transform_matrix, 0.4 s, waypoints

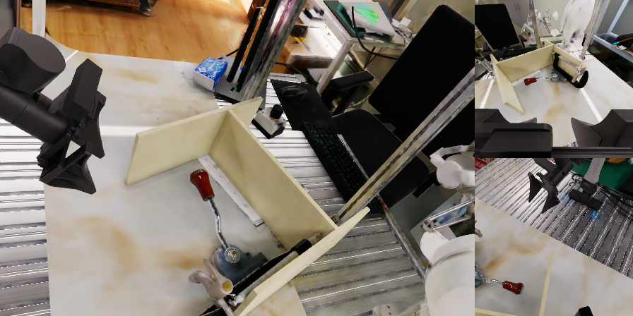R 409 -82 230, 83 -22 -52, -26 -96 -1, 73. Camera 325 -509 765, 45 57 -68, 89 -30 34
matrix: 0.496 -0.262 0.828 0.409 -0.144 -0.965 -0.220 -0.082 0.856 -0.010 -0.516 0.230; gripper: 0.073

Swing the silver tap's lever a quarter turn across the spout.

matrix: 0.187 -0.577 0.795 0.505 -0.251 -0.811 -0.529 -0.189 0.950 -0.101 -0.296 0.200
